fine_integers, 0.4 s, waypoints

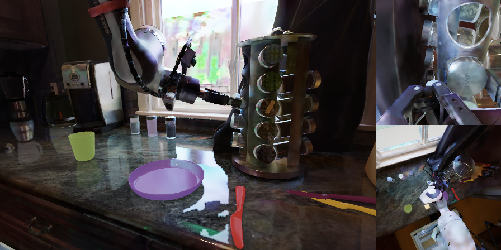R 540 -277 180, 38 -88 -28, -92 -39 0, 45. Camera -36 -393 252, 88 41 -23, 42 -91 -3
53985,-27746,18041,17469,-11575,13063,4507

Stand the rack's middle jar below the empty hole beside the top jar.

53904,-27785,18202,17334,-11491,13181,463
